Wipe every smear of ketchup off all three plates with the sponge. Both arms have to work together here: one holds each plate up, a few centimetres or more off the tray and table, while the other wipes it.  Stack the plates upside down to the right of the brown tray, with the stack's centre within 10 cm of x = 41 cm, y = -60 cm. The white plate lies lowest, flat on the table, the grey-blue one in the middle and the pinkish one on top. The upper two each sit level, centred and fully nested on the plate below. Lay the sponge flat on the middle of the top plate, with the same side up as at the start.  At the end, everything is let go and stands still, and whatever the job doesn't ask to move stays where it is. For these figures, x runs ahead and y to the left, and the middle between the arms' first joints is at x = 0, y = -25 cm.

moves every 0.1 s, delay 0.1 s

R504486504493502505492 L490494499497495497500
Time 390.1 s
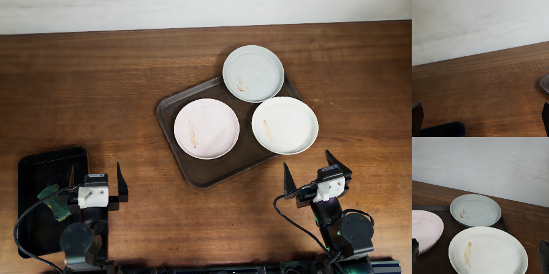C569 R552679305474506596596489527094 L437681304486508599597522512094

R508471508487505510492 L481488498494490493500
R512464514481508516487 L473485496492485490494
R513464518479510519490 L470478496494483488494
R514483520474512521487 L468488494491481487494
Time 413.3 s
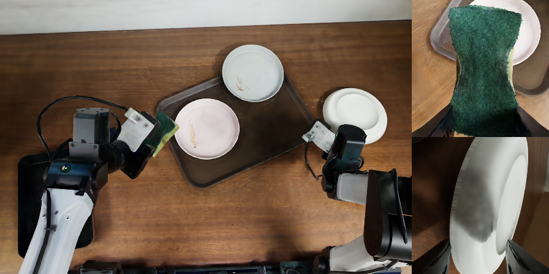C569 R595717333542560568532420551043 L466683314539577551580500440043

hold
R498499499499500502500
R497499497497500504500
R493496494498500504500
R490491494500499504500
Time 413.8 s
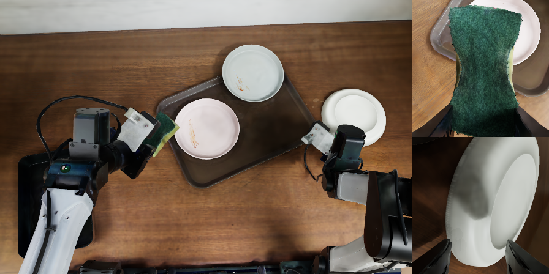C569 R594719331541565564534424555043 L466683314539577551580500440043

R487491488496499505506
R484492483492499507506
R488472491497500505500
R494452502503500503500
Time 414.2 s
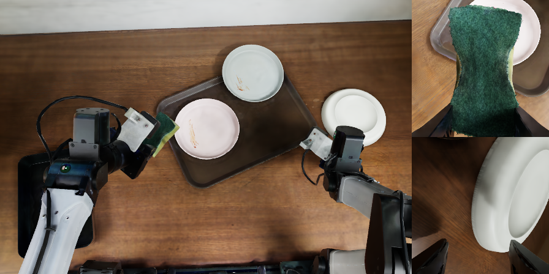C569 R590718324537575555539434564048 L466683314539577551580500440043

R489458516504511512500
R482475523500522522500
R476486528499530530493
R475488529501536533493
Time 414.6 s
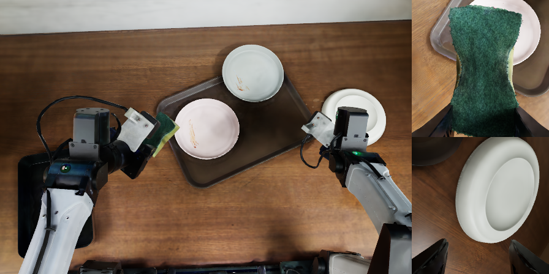C569 R586706329532583546558445560046 L466683314539577551580500440043

R473485531503539534492
R470485532503540535495
R469490531502540536495
R468495530501539536500
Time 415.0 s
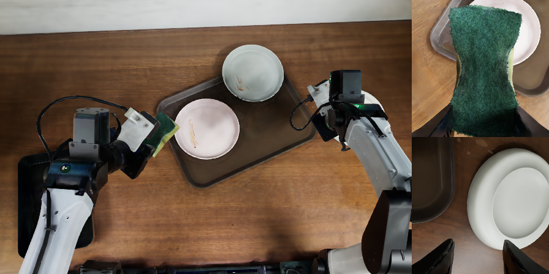C569 R578700339519592535590470531037 L466683314539577551580500440043

R466502529500539537500
R465507529499538537500
R464513528497538538500
R464516526496538538500
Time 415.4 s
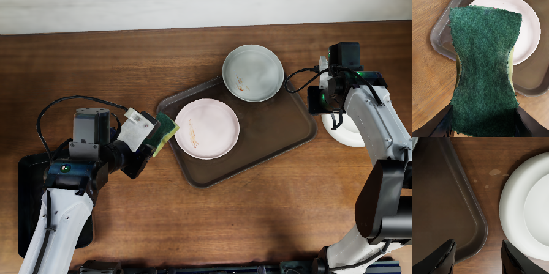C569 R569700349499595532600503493036 L466683314539577551580500440043

R465518525495537538500
R466518525495536537500
R468519525496531533500
R471522522495526528500
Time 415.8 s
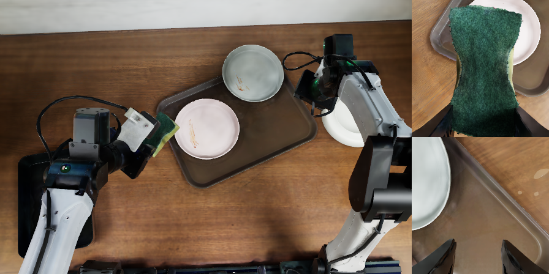C569 R560705358478591535584536459036 L466683314539577551580500440043

R475527518495519521500
R478531516496514515500
R484523508496508509500
R488515501496503506500
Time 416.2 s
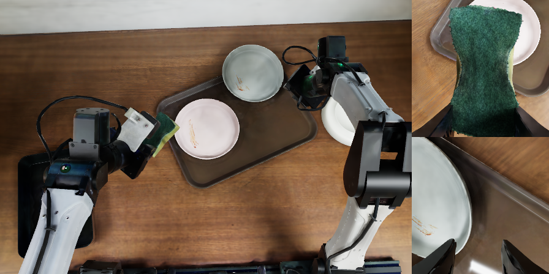C569 R555712365470587538568548444036 L466683314539577551580500440043

R493508499498501503500
R496507499
R497507499
R497507499
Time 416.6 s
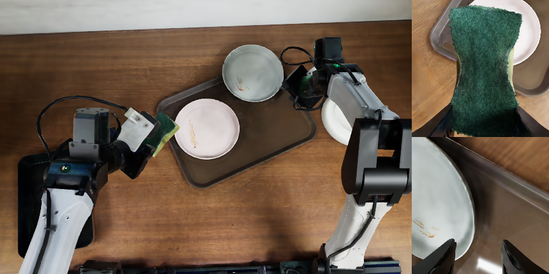C569 R554712365468587538566549443036 L466683314539577551580500440043

R497508498
R497507498
R498505498
R499503498
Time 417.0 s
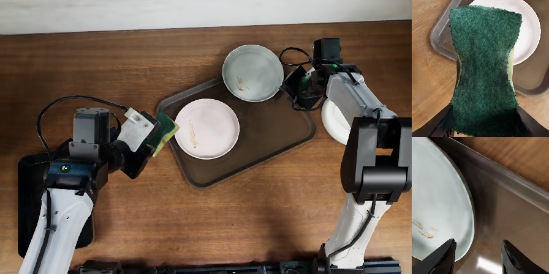C569 R553714365468587538566549443036 L466683314539577551580500440043

R500503498
R500503498
R500503497
R500502498
R500502498
